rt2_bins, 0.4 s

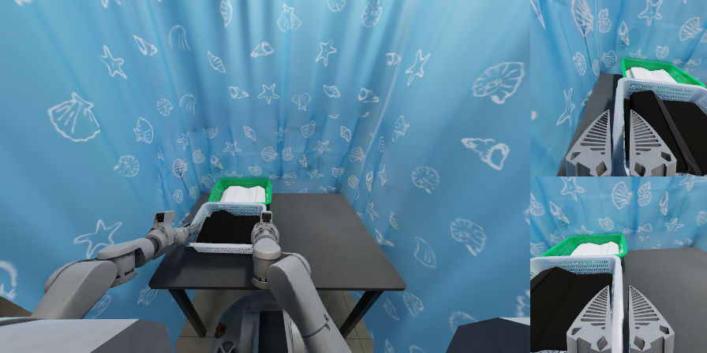R 375 26 108, 83 2 -55, -1 -100 -5, 40. L 376 356 108, 83 -7 -55, -1 -99 11, 41. Base. Camera -117 23 656, 86 0 -51, 0 -100 0

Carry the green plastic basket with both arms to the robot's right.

0 128 128 137 128 128 128 169 128 127 137 128 128 128 164 128 128 128
